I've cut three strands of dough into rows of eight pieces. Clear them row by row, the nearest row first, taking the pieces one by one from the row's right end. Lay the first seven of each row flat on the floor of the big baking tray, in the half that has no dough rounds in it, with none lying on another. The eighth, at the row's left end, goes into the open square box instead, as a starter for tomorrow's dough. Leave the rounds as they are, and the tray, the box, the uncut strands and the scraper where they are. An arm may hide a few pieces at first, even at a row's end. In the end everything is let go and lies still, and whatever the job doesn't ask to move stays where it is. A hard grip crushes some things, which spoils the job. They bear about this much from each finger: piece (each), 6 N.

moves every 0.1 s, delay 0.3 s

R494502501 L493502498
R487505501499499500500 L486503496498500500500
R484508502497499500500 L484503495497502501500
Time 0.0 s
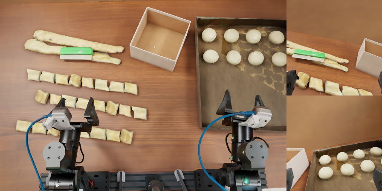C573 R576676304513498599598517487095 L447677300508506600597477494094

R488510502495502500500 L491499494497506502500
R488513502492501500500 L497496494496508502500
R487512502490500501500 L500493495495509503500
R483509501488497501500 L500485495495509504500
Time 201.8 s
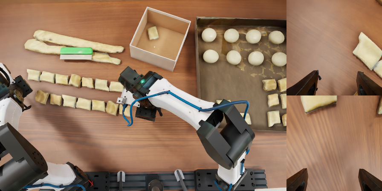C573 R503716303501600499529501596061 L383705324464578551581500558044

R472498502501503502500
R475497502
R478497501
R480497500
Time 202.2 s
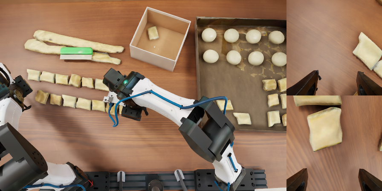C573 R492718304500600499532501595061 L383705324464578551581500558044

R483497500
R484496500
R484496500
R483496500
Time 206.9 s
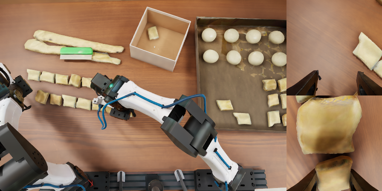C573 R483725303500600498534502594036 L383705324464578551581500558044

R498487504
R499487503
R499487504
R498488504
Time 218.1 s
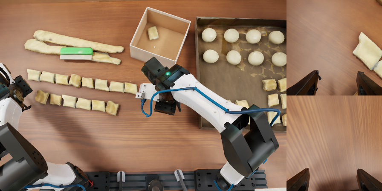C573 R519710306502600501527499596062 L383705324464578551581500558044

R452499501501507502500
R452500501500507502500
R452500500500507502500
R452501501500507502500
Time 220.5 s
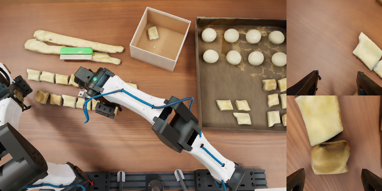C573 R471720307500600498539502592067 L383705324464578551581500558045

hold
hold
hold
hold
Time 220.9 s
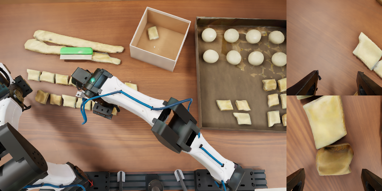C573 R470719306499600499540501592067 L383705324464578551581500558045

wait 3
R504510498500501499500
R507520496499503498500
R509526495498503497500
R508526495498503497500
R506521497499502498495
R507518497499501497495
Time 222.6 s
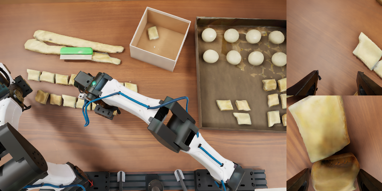C573 R470726306499600499543501590056 L383705324464578551581500558045

R502501500500500500495
R502501499500500500495
R502500500500500500495
R501498500500500500495
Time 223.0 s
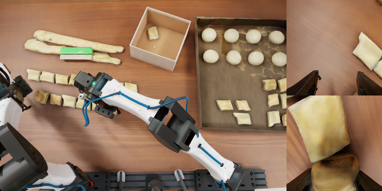C573 R470726306499600499543501590049 L383705324464578551581500558045

R500497500
R500497500
R500497500
R500497500
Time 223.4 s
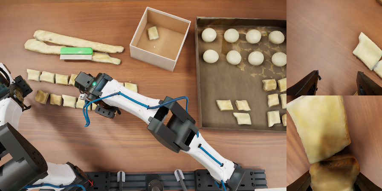C573 R470727306500600499543501590044 L383705324464578551581500558045

R501490500
R502484500501500501500
R500469501503500504500
R499455502504500506500
R498459503504500506500
R497471503503500505500
R498486501
R500493500
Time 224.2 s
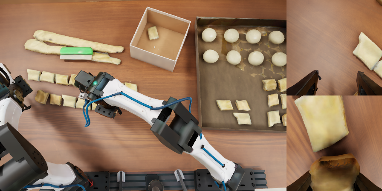C573 R471721306498600500543501590043 L383705324464578551581500558045

R500494500
R500494500
R499494500
R499494500
R498494501
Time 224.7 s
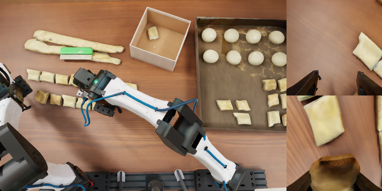C573 R470717306495600502543501590043 L383705324464578551581500558045

R498494501
R498495501
R498496501
R498498501
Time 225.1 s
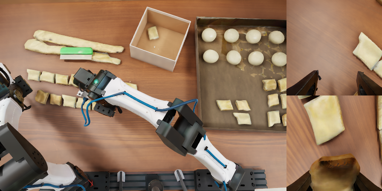C573 R471717306496600501543501590043 L383705324464578551581500558045

R498499501
R498499501
R498499501
R498499501
R498499501
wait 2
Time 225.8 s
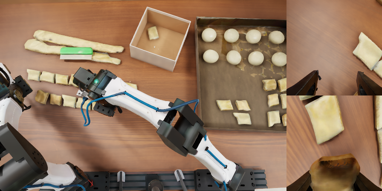C573 R470716306495600502543500590043 L383705324464578551581500558045

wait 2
R504501499
R508500499
R515500497
R521499496499501499500
R528499498500503499500
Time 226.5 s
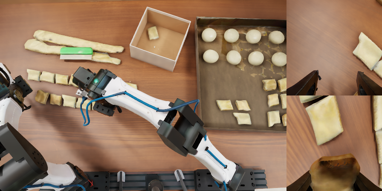C573 R470715306494600502543500590043 L383705324464578551581500558045

R533499498500504499500
R540499497499506499500
R544499497499507499500
R546499497499509499500
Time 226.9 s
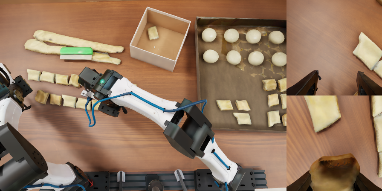C573 R476713305495600502544500590043 L383705324464578551581500558045

R546500496499510498500
R545501494499511498500
R546501494499512498500
R546502495499514498500
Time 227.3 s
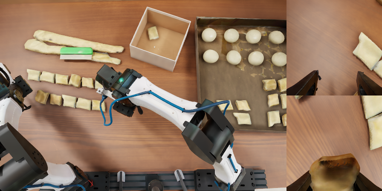C573 R491710304495600503551500586043 L383705324464578551581500558045

R546501496499514499500
R546502495499515499500
R547503494498515498500
R546503493498516498500
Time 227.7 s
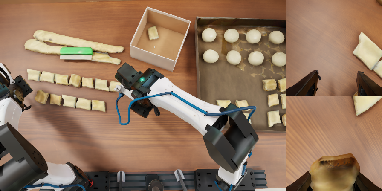C573 R503708303495600503560500580043 L383705324464578551581500558045

R546504493498516498500
R546504492498516498500
R546503492498516498500
R546504491497517498500
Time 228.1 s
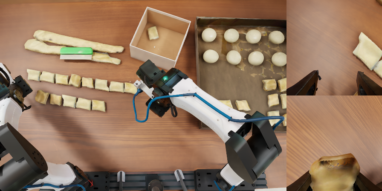C573 R517706303496600504571501570043 L383705324464578551581500558045

R546504491497517498500
R547506489496517498500
R547507488495516498500
R546509488495516498500
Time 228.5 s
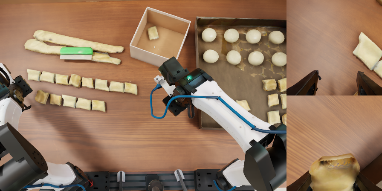C573 R531703302495600506582500557043 L383705324464578551581500558045

R545511488495515498500
R544512486495514498500
R544513486495513498500
R544514486495512499500
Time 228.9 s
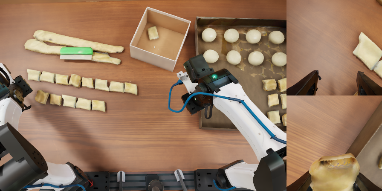C573 R546702302497600506591500541043 L383705324464578551581500558045

R544515486495512499500
R542517486495511499500
R540518486495510500500
R540519487495509500500
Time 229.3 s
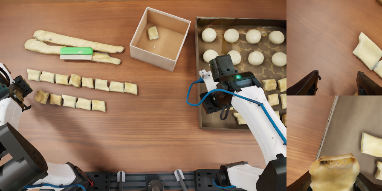C573 R561703300498600506597500524043 L383705324464578551581500558045

R540520489496509500500
R538521489496508501500
R538523487495507501500
R537524487494506502500
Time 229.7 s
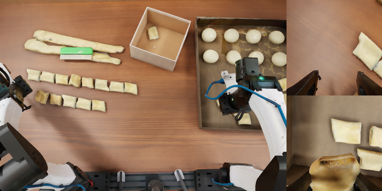C573 R575705298500600505600500509043 L383705324464578551581500558045

R536525486493505502500
R536525487494504502500
R536524489495503502500
R535522491496501502500
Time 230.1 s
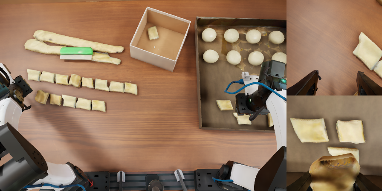C573 R589708297501600505600499497043 L383705324464578551581500558045

R534520493497499502500
R528520497497498502500
R522522498497498502500
R508527494496497503500
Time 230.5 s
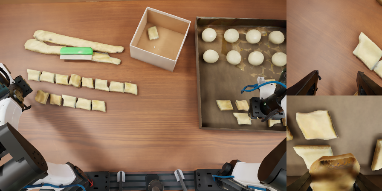C573 R602713293500600502599500490043 L383705324464578551581500558045

R499529490495498504500
R494526488495498504500
R491528485494499504500
R491528486495500504500
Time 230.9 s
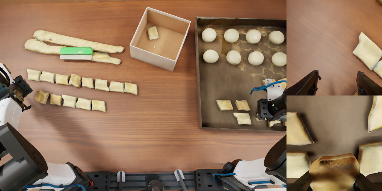C573 R609717294500600502600500491043 L383705324464578551581500558045

R492526487495500504500
R492524486494500504500
R495516492497500503500
R499509497499500501500
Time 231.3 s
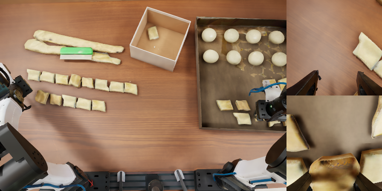C573 R609721294500600502600500492043 L383705324464578551581500558045

R498509497
R498509496
R498509496
R497509495
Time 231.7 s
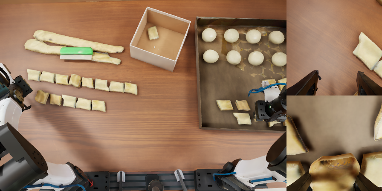C573 R609722294500600502600500492043 L383705324464578551581500558045

R498509495
R498509495
R497509494497500502500
R496509493497500503500
R496507494497500502500
R497504496
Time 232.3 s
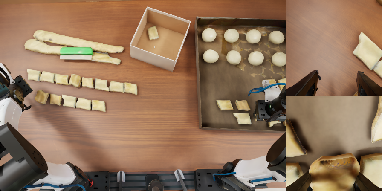C573 R610722294501600503600499492043 L383705324464578551581500558045

R498502498
hold
hold
hold
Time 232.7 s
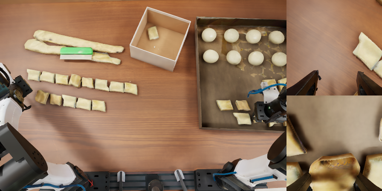C573 R609724293499600501600501492043 L383705324464578551581500558045

hold
R500500501500500500509
R500500500500500500509
R501494501502501499505
R501487502503501498500
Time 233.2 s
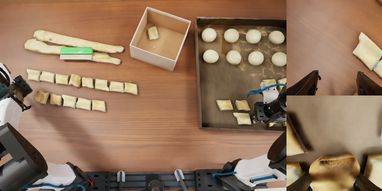C573 R609724293499600500600501492045 L383705324464578551581500558045

R501479502505500496500
R502470504508500495500
R502465502509500494500
R501465501508501494500
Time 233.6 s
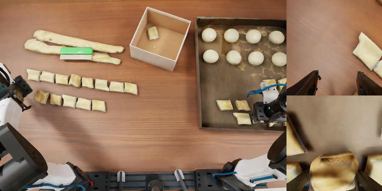C573 R609724293499600501600501492051 L383705324464578551581500558045

R495470501506500496500
R491474501504500498500
R481480503502500499500
R471481507503499498500
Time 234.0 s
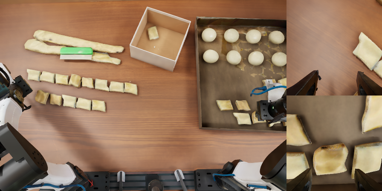C573 R610714294505599509600496492051 L383705324464578551581500558045

R465483508503497498500
R462486504503497498500
R461489501501496499500
R461490500501495499500
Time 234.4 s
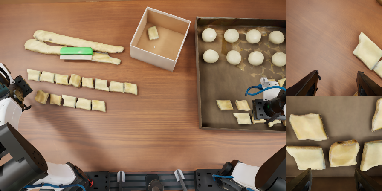C573 R602710295505599510600496496051 L383705324464578551581500558045

R462490501501494499500
R461490501501494499500
R461490501501493499500
R462490501501493499500
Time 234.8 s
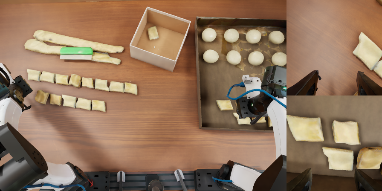C573 R588707297503599512600497506051 L383705324464578551581500558045

R463490502502492499500
R463489503502492499500
R463488505503491499500
R463488507504490499500
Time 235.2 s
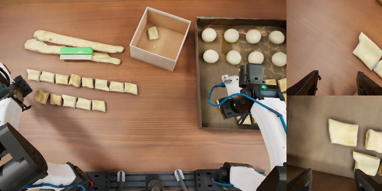C573 R573706297500599511598498519051 L383705324464578551581500558045

R462489510504489499500
R461490512504489499500
R461492511503489499500
R460492512504489500500
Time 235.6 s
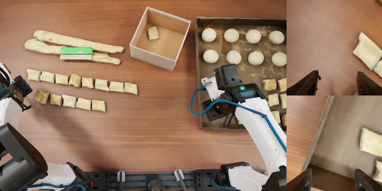C573 R560706297497599510594499534051 L383705324464578551581500558045

R459493513504488501500
R458493514504487501500
R457494514504487501500
R456495514505486502500
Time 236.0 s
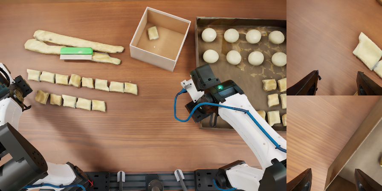C573 R547706297496600508587499549051 L383705324464578551581500558045

R456496514504486502500
R455496513504486502500
R453496513504485502500
R453496512503484503500
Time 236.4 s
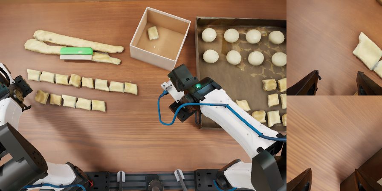C573 R533708299495600507578500563051 L383705324464578551581500558045

R453496512503484503500
R452497511503484503500
R450497510503484504500
R450497509502484504500
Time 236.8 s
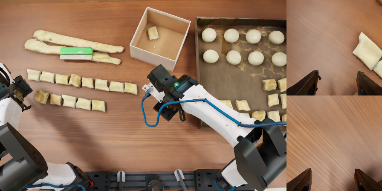C573 R520710302494600506567500574051 L383705324464578551581500558045

R450497509502484504511
R450497508502484504511
R451497507501485503505
R452497506501485503500
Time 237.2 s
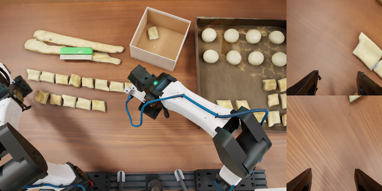C573 R506712304492600505554500584054 L383705324464578551581500558045

R452498505501486502500
R452498504500486502500
R452499504500487502500
R452499505500488503500
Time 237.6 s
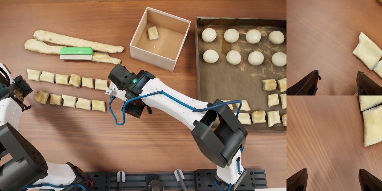C573 R491714307489599504541500591061 L383705324464578551581500558045

R452499504501489503500
R454499503501490503500
R466497502501493502500
R471497502500495502500
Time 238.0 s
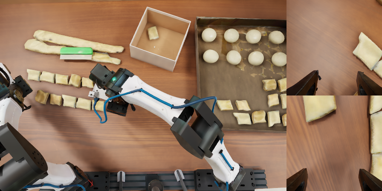C573 R477716308489599502529501596061 L383705324464578551581500558045

R474497502500497502500
R473498502501497503500
R478498499500497502500
R482498499
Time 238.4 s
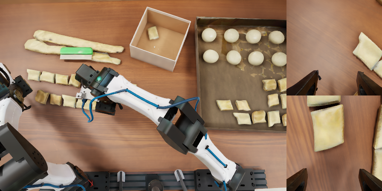C573 R467717310489599501523502597061 L383705324464578551581500558045

R483498500
R484498500
R485498499
R487498498
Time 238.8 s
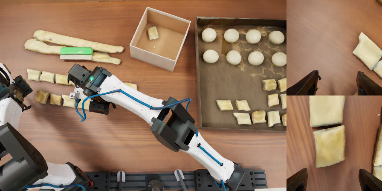C573 R462719310488599501521502598061 L383705324464578551581500558045

R487498498
R487498498
R489497498
R492497498
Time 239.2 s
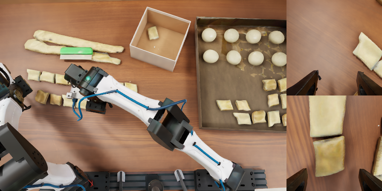C573 R459720311488599501520502598061 L383705324464578551581500558045

R494496498
R494495498
R494495498
R495496498
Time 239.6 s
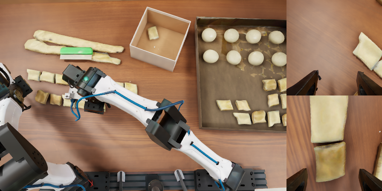C573 R457720311488599501519502598061 L383705324464578551581500558045

R495497498
R497498498
R498499499
hold
hold
